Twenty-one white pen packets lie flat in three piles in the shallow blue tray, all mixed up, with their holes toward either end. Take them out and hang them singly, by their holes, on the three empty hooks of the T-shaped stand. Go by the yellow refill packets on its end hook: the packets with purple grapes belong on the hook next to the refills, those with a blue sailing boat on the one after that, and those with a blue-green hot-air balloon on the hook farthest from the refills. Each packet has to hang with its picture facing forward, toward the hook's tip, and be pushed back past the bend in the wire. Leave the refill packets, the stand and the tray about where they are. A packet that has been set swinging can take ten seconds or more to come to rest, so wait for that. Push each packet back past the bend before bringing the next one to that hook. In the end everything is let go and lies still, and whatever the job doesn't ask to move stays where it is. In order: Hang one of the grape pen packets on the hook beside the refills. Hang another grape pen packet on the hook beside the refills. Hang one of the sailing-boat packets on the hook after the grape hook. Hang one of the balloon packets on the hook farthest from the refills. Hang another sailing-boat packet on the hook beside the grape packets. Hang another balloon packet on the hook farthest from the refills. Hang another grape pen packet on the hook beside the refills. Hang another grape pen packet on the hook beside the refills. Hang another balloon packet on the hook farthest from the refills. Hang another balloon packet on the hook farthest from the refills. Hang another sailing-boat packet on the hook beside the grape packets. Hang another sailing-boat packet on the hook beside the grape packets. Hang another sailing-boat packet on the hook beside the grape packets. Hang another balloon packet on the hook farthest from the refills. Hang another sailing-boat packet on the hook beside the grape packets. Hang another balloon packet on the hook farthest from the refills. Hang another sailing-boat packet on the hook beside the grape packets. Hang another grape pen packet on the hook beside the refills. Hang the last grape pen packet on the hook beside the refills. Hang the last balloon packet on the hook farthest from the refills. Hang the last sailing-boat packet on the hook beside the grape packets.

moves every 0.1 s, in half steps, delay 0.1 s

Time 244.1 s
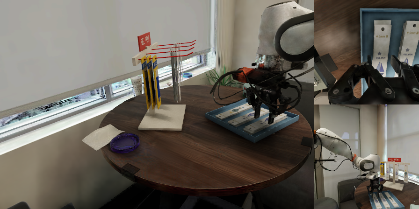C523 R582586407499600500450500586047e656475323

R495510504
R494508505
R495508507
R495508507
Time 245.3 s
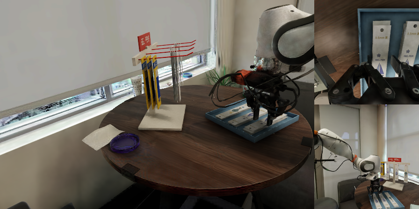C523 R582588407500600500450500587047e655475324

hold
R502500499499500498460
R502500499500500500460
R502500499500500500460
R502500499500500500465
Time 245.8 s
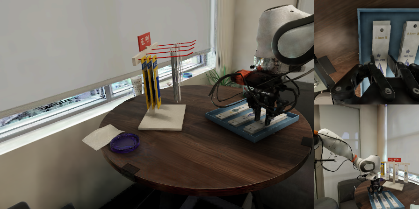C523 R582588407500600500450500587034e655475324

R502500499500500500468
R502500499500500500468
R502468499500500500468
R502438499
R495412504497506515490
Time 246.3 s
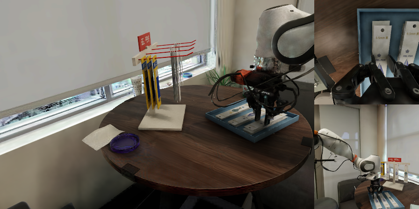C523 R581587408500600500450500587032e655475324

R490394510494514531490
R481394521491522543490
R477398529488522550490
R467408536488522553490
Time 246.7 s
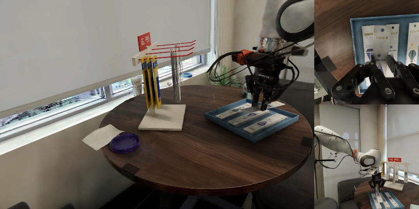C523 R578574411487599499458495591032e659474321

R458416544488520553490
R451422551489520554490
R445426559492522555490
R441430567493524556490
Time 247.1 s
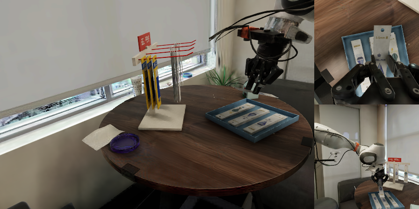C523 R573561416462592496471492596032e662474321

R439434571495524555490
R436440574494524553490
R434442578495526552490
R432444579495526552490
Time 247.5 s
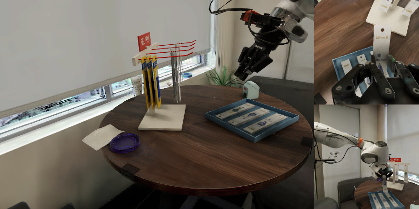C523 R564551424438579498486492599032e661475323

R431448577497526551490
R449464561499518537490
R450468560499518534490
R451470557499518534490
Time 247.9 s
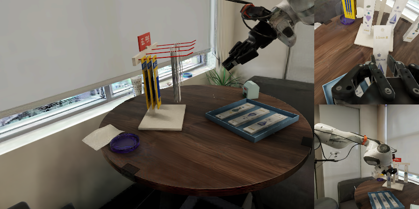C523 R555543432422563503499494600032e658475327

R451470554500520533490
R454478549500520533490
R459482542501518530490
R467488536501518527490
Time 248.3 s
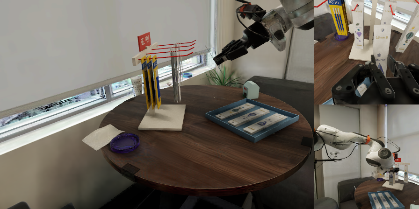C523 R547539438414550508507497600032e654476329

R475490533500516523490
R481494528501514517490
R484494525503512513490
R483496524502512512490
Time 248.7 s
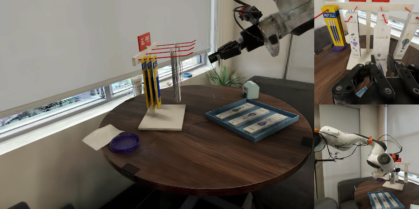C523 R543537440409540511513501599032e652477331

R482498522503512510490
R481500521503512510490
R485502520503510508490
R491502517502508506490
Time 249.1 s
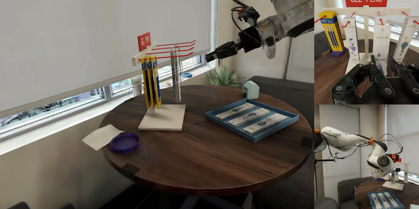C523 R541537441408536514515502599032e651477332

R496502518504508505490
R501500517504506502490
R501502514504506502490
R501502514504506502490
